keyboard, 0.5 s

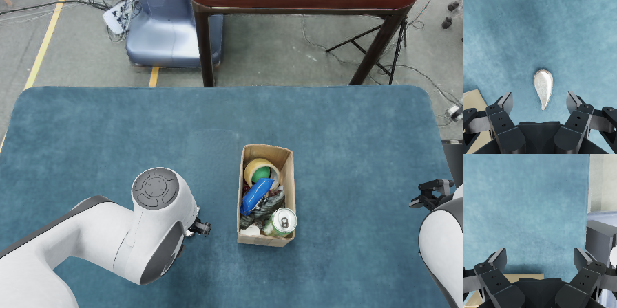R 363 572 88, 1 100 -1, -4 -1 -100, 85. L -111 753 128, 0 100 1, -92 0 39, 70. Camera 863, 0 92 39, 100 0 0

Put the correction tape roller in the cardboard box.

L> a2 f27
